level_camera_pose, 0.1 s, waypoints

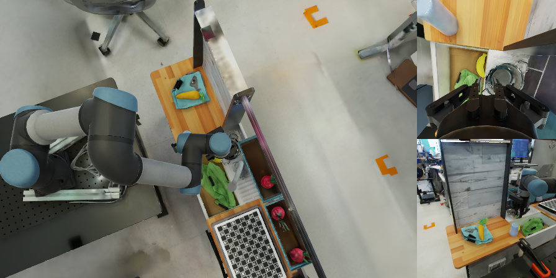R 53 1446 206, 4 100 2, 87 -4 49, 28. Camera 1481, 0 98 18, 100 0 0
R513861302504600502587496549028

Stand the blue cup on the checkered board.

R513856302499600507587497549038
